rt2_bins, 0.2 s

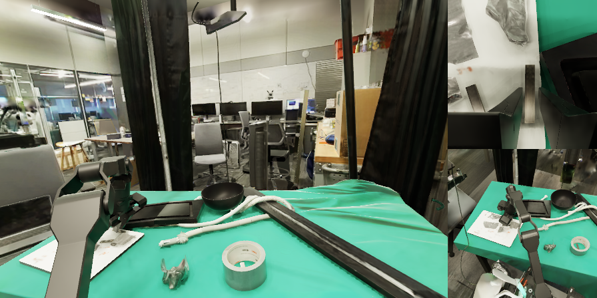R 357 415 10, 2 33 -94, 100 6 4, 16. Camera 5 -205 397, 85 48 -21, 48 -88 -5

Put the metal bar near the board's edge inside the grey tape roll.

0 128 128 128 128 128 128 225
